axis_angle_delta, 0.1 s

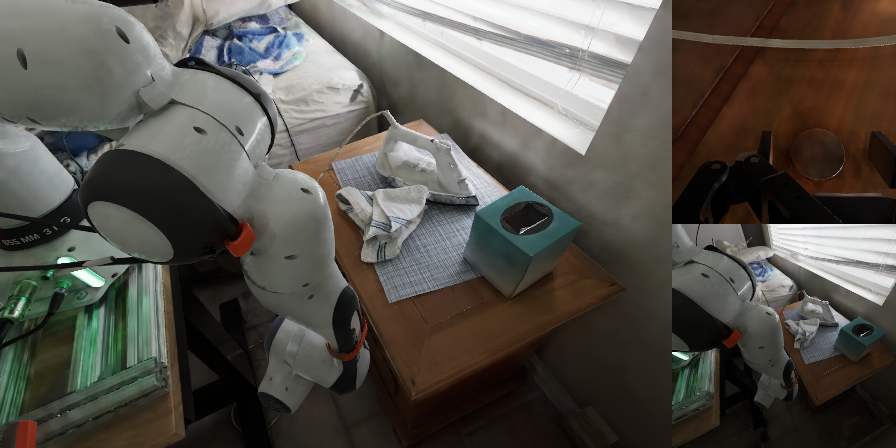R 404 -50 -183, 68 66 -33, 6 39 92, 72. Camera 281 -499 561, 18 65 -73, 91 -40 -13

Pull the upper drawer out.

position: 0.0 0.0 0.0; rotation: -0.46 0.44 0.77 0.1; gripper: 6.8
